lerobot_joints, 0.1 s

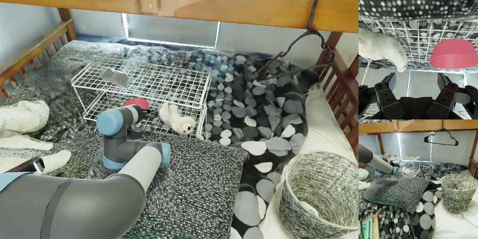R joints -126 -57 95 -184 -101 182, 698 -395 275, 55 -63 -55, 72 69 -8, 70. Camera 10 -155 938, 61 -36 -71, -49 -87 1
{"j1.pos": -125.8, "j2.pos": -57.3, "j3.pos": 95.0, "j4.pos": -183.9, "j5.pos": -101.0, "j6.pos": 182.1, "grip.pos": 82}

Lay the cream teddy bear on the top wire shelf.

{"j1.pos": -125.9, "j2.pos": -56.4, "j3.pos": 95.8, "j4.pos": -186.2, "j5.pos": -108.0, "j6.pos": 167.1, "grip.pos": 82}
